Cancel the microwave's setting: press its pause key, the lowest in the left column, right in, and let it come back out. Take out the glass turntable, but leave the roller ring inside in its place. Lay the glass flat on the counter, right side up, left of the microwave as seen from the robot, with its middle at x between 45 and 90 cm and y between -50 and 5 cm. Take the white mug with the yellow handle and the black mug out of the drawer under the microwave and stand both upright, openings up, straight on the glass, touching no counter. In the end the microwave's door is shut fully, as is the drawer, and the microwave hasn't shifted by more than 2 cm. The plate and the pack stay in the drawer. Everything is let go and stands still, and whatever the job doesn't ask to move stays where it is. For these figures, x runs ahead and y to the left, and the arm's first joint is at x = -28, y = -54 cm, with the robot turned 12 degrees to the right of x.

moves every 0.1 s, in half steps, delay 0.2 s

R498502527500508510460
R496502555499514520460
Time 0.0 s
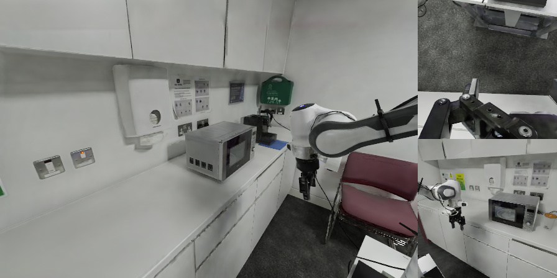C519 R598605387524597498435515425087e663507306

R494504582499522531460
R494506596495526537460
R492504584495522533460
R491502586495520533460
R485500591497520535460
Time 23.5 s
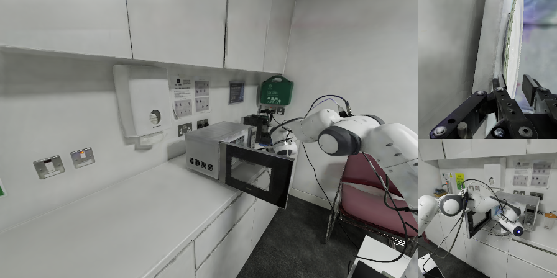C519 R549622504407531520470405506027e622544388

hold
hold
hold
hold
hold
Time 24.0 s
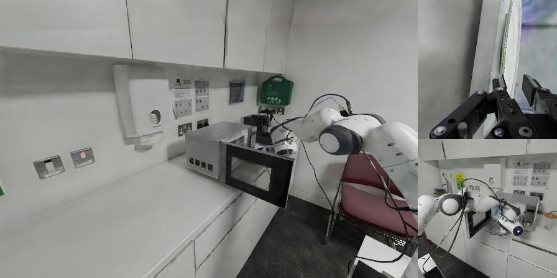C519 R549621504407531521470405507027e622543387

R498508502
R496516503
R494522503
R492528503
R483524507
R475520510
R468514515501500504500
R464510517501500506500
R467506521501500510500
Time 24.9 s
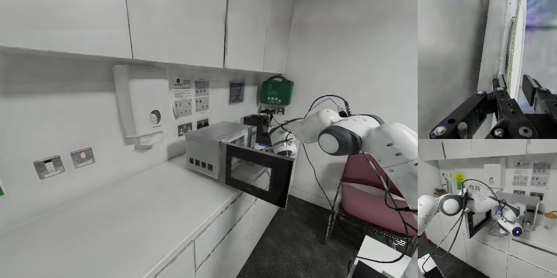C519 R547624503407531521470405507027e622544387

R471506523503498510500
R477508524504498512500
R479508523504498512500
R481508521502498512500
R483508519502498512500
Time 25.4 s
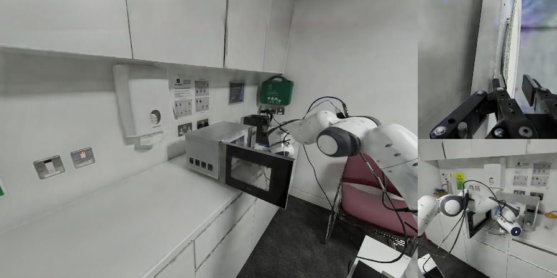C519 R543623503406527522474404506027e621546388

R485506518502496512500
R482504517504496514500
R480504517504496514500
R478502517504496514500
R478502515502496512500
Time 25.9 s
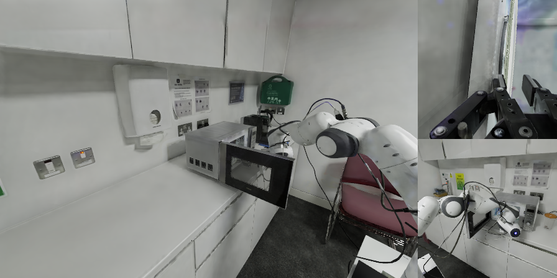C519 R542623504405523523478403505027e621547389

R480502515501494510500
R480504513501494508500
R482504513501494508500
R482504513501494508500
R482504513501494508500
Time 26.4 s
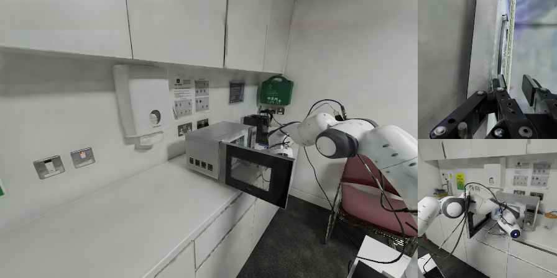C519 R541622505405521523480402505027e621548389

R482504513501496508500
R483504511501496506500
R485504510
R485504508
R485504508
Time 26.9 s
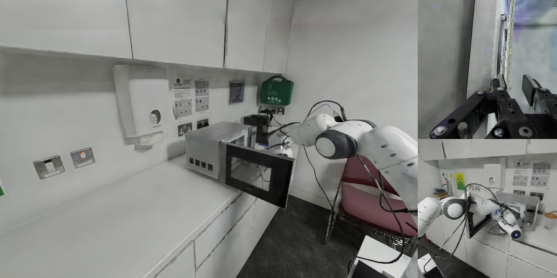C519 R541622505404519522481402505027e622549390

R483500511
R481496509
R483496509
R485496508
R487496508
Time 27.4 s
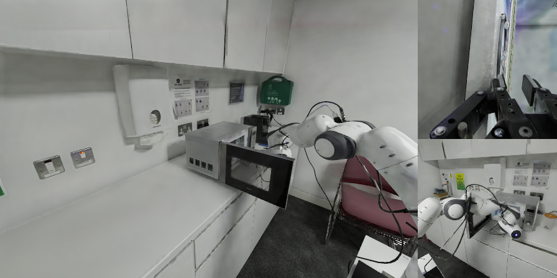C519 R540623505404518522482402504027e621550391

R489496508
R491496505
R491496505
R493496505
R495496505
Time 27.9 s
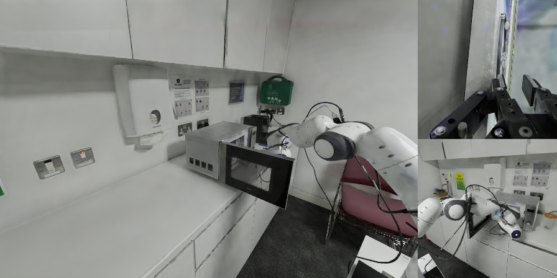C519 R539623506404518521482402504027e621551391

R500500500
hold
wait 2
R498498500500500500472
R496494501500500500472
R498494500500500500476
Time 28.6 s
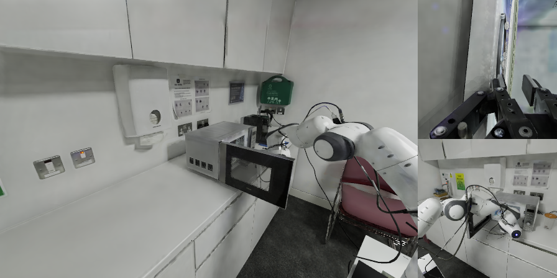C519 R538623506404518521482402504024e621551391

R501488504502500500485
R512466502502500502491
R520448501501500504491
R542436486501500506491
R564424468
R574418457501500506491
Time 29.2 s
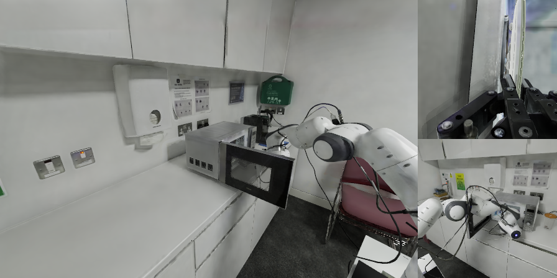C519 R538624506404518521483402504009e621550391

R584410437503498506491
R592406428503498506490
R599406420505500507490
R585414431503500508490
R586414428503500508490
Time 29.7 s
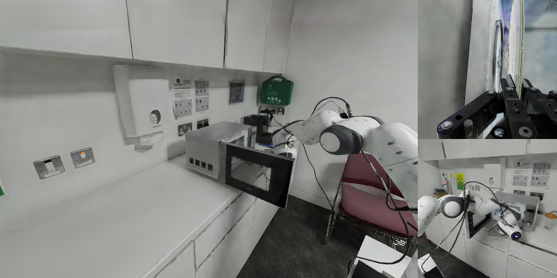C519 R548619500404518521482402505009e625543388

R590416428503500508490
R598414423505498507490
R583418433505498507490
R589418434505498507490
R593418433503498510490
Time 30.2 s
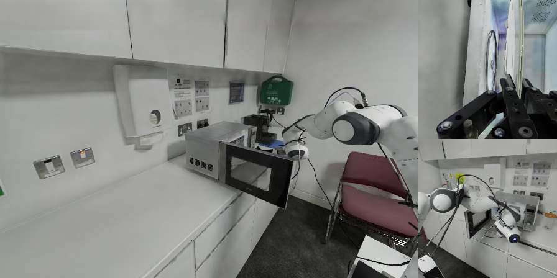C519 R560613492404518520483402505010e631533382

R603418432503496510490
R588422442503498510490
R592422442505496509490
R594422441505496507490
R604422438503494508490
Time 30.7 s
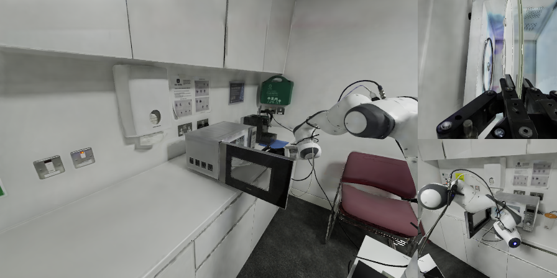C519 R573609485403518517483402505010e637526377

R586426443503494510490
R584420439503494510490
R579416436503492510490
R585412431503490510490
R567416437501492510490
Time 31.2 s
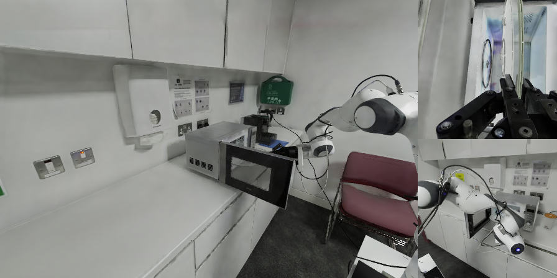C519 R588605481403519515482402504010e643522374

R564384442502490512490
R558352443500488512490
R541364449500490510490
R528340459498490510490
R517324467497490509490
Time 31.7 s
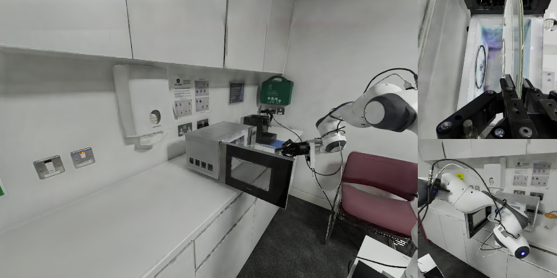C519 R598594476402518510482402501010e647518370

R510354470497490509490
R503342469497490509490
R501334465495490509490
R474334447495488507490
R476366449495490507490
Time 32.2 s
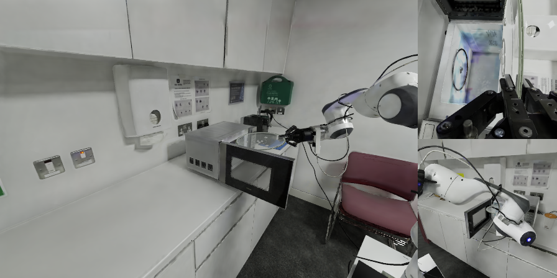C519 R598573475402517506483401499010e649514362

R453374430495492505490
R442408422495494505490
R433430415495496505490
R430448409495500505490
R450460421495502505490
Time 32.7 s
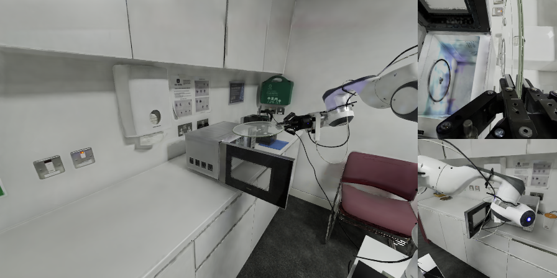C519 R589557469401517500483401498010e650510355

R454464420495504505490
R454464420495504507490
R447462415495504507490
R458460425495504509490
R454458424495504509490
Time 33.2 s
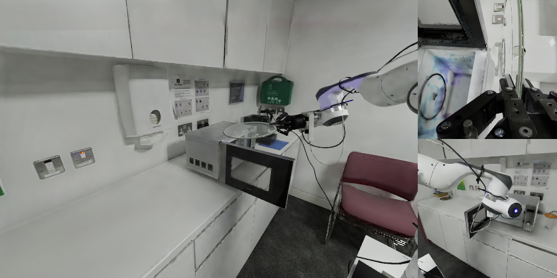C519 R576557459402519498481402498010e649508347

R452456422496506511490
R443456419496506511490
R457456430496506511490
R455456428496506511490
R453456428496508511490
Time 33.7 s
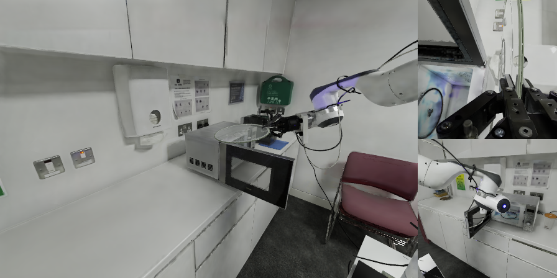C519 R563557449402520497480402498010e649506340

R446456425496508511490
R460458433496506511490
R457458430496506511490
R457458430496506511490
R449458427496506511490
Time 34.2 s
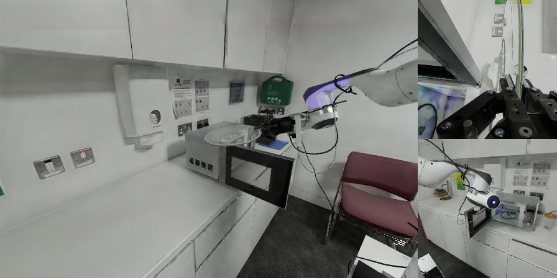C519 R551556440402520497480402497010e649505334

R462460435496506511490
R460460433496504511490
R458460434496506511490
R451460430495506509490
R465460441497506509490
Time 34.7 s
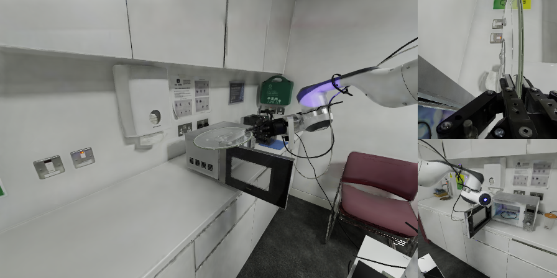C519 R539556431402520497480402498010e649504330

R462460437497504509490
R460460437495504509490
R454460434495506509490
R465462445497506509490
R463462443497504509490
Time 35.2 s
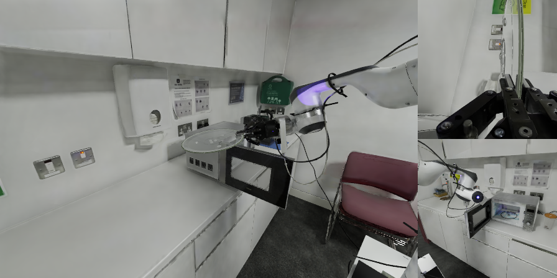C519 R527556421402520497480402498010e648504327

R461460441497504509490
R455460440498506510490
R466458450500506510490
R460458449500504510490
R456456452501504508490
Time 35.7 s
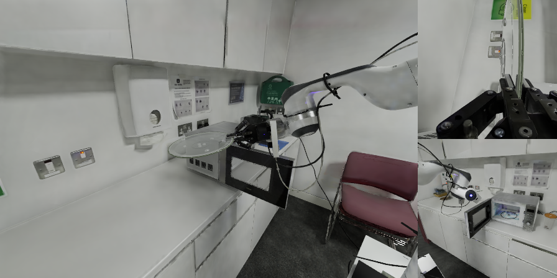C519 R515556411402520497480402500010e646504326

R448454449503504510490
R458454462503504510490
R452458461503504510490
R446460464501504508490
R436462461501504508490
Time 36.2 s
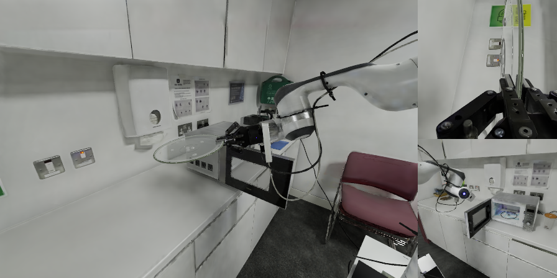C519 R505556400402520496480402500010e644504325

R447462471501504508490
R445462470503504508490
R441462470503504508490
R434462463503504510490
R445462472503504510490
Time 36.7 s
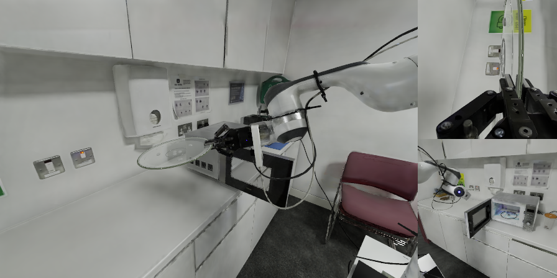C519 R494556391402521496479402501010e641505326

R443468470503504508490
R439474471503504508490
R432478468503504506490
R444476476503504508490
R444488476505504505490
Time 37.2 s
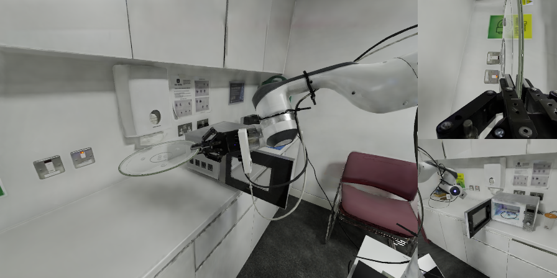C519 R482557382402521496479402501010e635506329

R442498478505504505490
R438508475505504503490
R449500483505502505490
R454512487505502503490
R456524492505502503490
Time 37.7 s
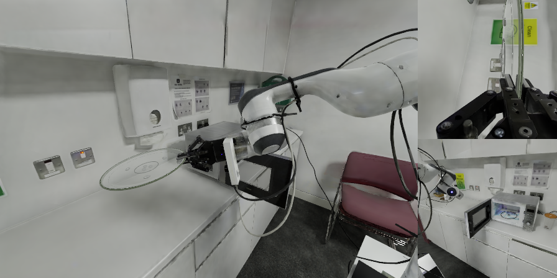C519 R471563374403522496478403501010e627509333

R456536492505502503490
R465522495505502503490
R469530499507502503490
R474534504507502503490
R476544504507502503490
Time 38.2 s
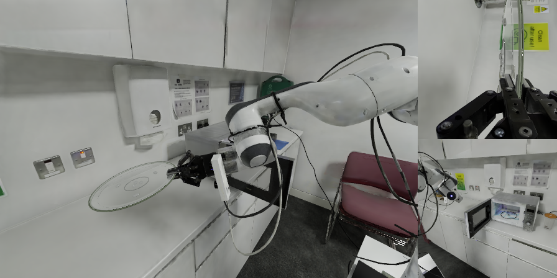C519 R465575371403524494476403502010e620512338

R483528507507502503490
R483534507507500503490
R483536509507500503490
R483544509507500503490
R485528508505500505490
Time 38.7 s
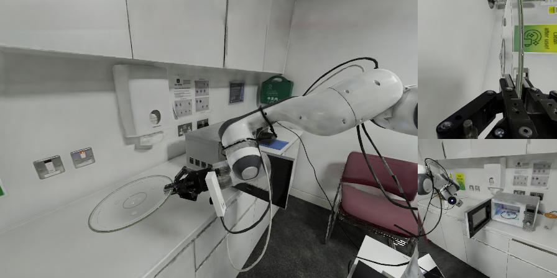C519 R462590370404528494472404501010e613516342

R483532509505500505490
R481536509505498507490
R479544507507498505490
R481528507507498507490
R481532507507500505490
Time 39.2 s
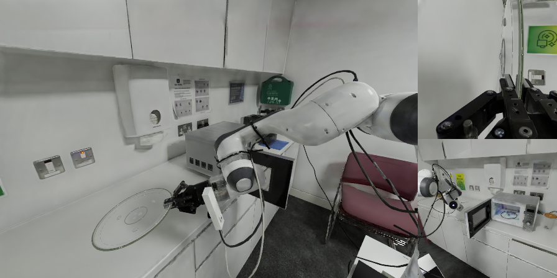C519 R461605369405531493469405501010e607521346

R479534507507500507490
R479536507507500505490
R481524509505498507490
R483518509505498507490
R485508510507500507490
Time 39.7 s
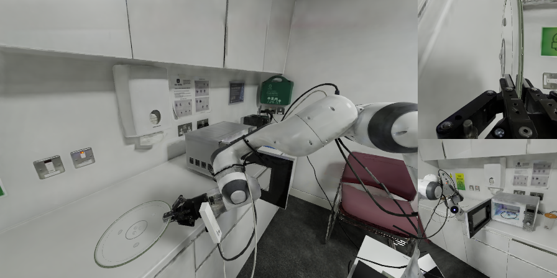C519 R459619369406534492466406501010e601527349

R489506510507500505490
R493504507507500503490
R497506507506500501490
R499504506506500501490
R501504506508500501490
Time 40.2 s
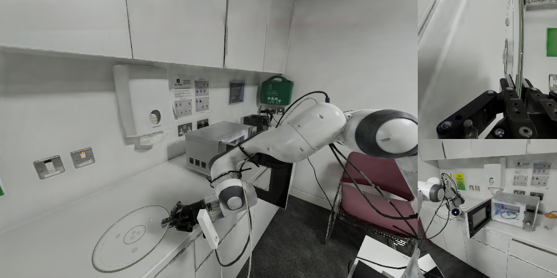C519 R457624369406534492466406501009e598531351

R501504506508500501490
R501504506508500501491
R501504506506500501491
R501500506506502501491
R501494506506502501492
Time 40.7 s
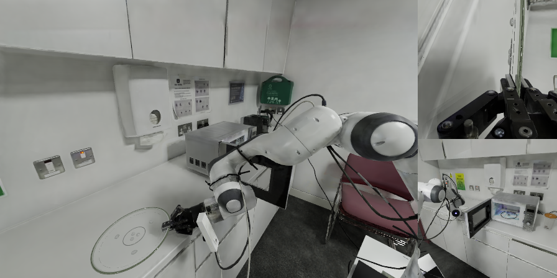C519 R457628369407535492465406500008e597532351

R501490506506500501492
R501486506506500501492
R501486508506500501492
R503486508506500501492
R503486506506500501492
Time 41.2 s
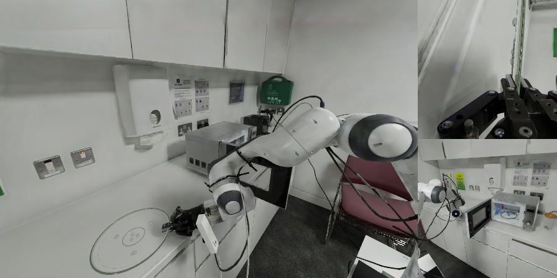C519 R457629369407535492465406500007e596533351

R503486504
R505486503
R504486501
R504486499
R504486497
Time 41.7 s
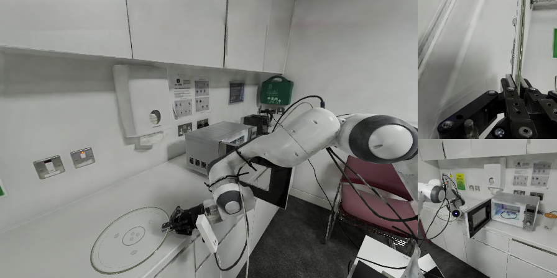C519 R456629370407535493465406498007e596533350

R503488495
R505494495
R505498495
R506502497
R504502497
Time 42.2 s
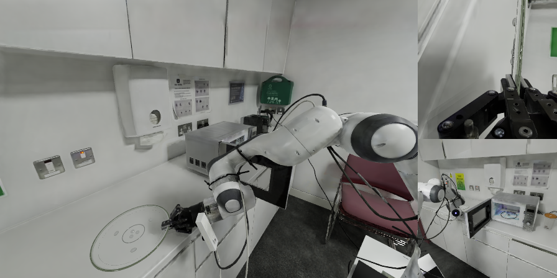C519 R457627370406535493465406497007e596532350

hold
hold
hold
hold
R498498502500500502528
R498498502500500502528
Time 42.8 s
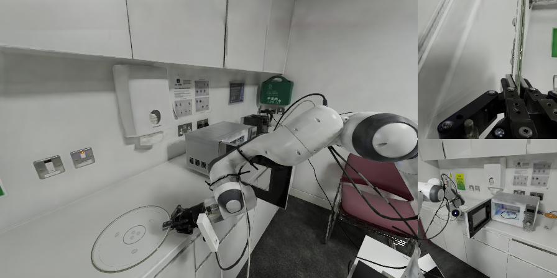C519 R457627370407535493465406497007e597532350

R498500502500500502527
R502512502500500498517
R504520501499500496509
R506522501
R505520503
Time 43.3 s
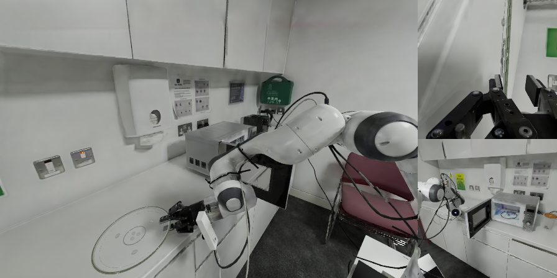C519 R456625370406533493467406498035e597531349

R503518504
R500514502
R500510500
R498506500
hold
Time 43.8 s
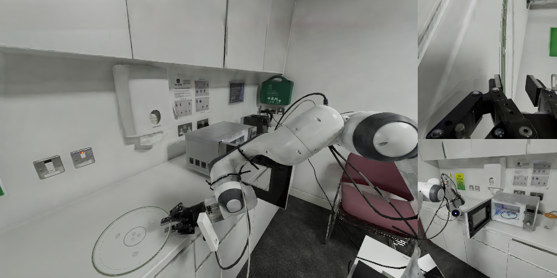C519 R457627370406534493466406498036e597531350

hold
hold
R496504501502500488500
R496510501504500475500
R493514497502500461500
R489516494499500454500
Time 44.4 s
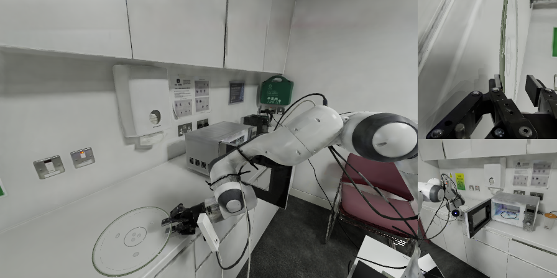C519 R458628371408539494461408496036e597532350

R497514494498502462500
R508514499498506472500
R529514506496506484500
R546512507495504491500
R562510507493502495500
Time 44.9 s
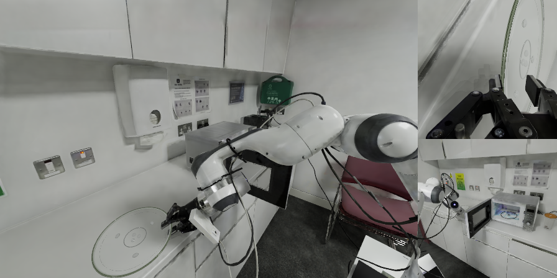C519 R459630370419559495442419493036e596532349

R575504503493502497500
R580496494
R585494487
R585478485497496496500
R585462485499496492500
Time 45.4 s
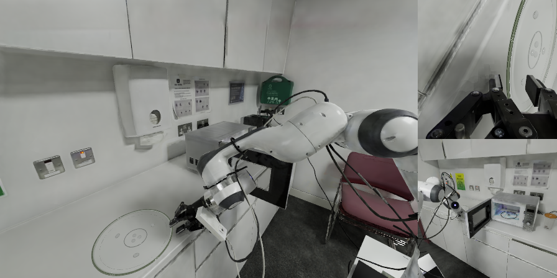C519 R468631373420560496440420496036e600529350

R573438485498494486500
R560430481495496482500
R552422480495496479500
R551432476497500478500
R564424482496502474464
